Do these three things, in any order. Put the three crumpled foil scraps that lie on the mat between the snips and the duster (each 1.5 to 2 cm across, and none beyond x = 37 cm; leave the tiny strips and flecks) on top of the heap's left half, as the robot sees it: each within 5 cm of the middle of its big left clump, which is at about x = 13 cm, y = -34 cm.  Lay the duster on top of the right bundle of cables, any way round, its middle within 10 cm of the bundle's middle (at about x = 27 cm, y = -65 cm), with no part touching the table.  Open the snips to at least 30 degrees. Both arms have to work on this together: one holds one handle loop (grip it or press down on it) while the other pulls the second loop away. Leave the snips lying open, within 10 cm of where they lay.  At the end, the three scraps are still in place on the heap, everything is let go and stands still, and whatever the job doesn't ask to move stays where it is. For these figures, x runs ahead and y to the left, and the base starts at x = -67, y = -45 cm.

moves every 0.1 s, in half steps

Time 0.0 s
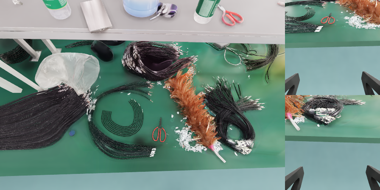C566 R660666188494537593600499507089e665654030 L541665182497535593600502502089e551653023 E500544

R485496511494498500500 L508498508490500500500 B500500502
R471492521490496498500 L513500515480502501500
R454478536486494497500 L521488529472504503491
R450472544484492495500 L522480537470504502491
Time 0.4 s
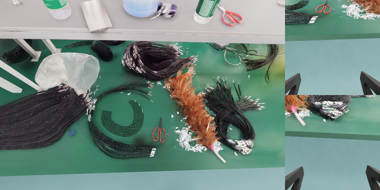C566 R653666191491547588599499510089e664656036 L545666185499551586600501500083e551656030 E500544

R448468547484492495500 L522478539468502504490
R445466549484492495500 L514474535482502503495
R470478533490496497500 L513484527482502501500
R472478533490496497500 L515494525470502502494e159446631
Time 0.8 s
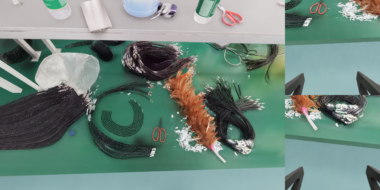C566 R643661199488555582599498516089e663660051 L549660192501559581600501499073e546660045 E500544

R462486532484496495500 L519508523452506506495e131406670
R448486539486492495500 L521508529437506509491e132384725
R464470532490496497500e702468618 L511510525441506511495e162380719
R471468529484496497500e743448645 L507524526433510513500e202372723
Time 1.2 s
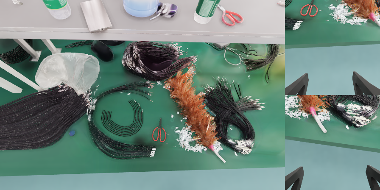C566 R633660205485560578598500519089e665658062 L556655196506563578600496496063e525654054 E500544

R489480517484496493500e748430629 L491540512431504518500e254372692
R479484527477494489500e703412647 L487542515429510518494e278346695
R483492525478496491500e678400629 L471536513437506521494e326352661
R491504520482496491500e651396606 L462536508445500523500e376370624
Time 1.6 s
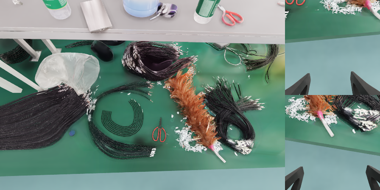C566 R628655207483564574598501522089e684649074 L561657198509577563600496492057e507642071 E500544

R488510529479496489500e599404607 L465534518451506518500e395368625
R499512524483498489500e576408582 L469522518463502514500e439392587
R503500522490498493500e555412557 L473506519477498511500e477416553
R511484515 L477490515488494509500
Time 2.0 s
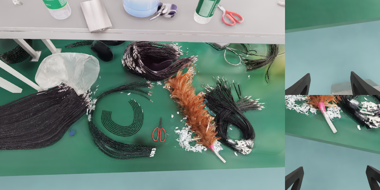C566 R626658211484572568597499524089e697635087 L557661201502588547600502491057e497626086 E500544

R491474520494498496500 L503480518486502501495
R481482513492498498500 L516486507482500501495
R459470528488496499500e491426564 L515482527480506499500
R473468521494498500500e511420555 L494472530488500503500
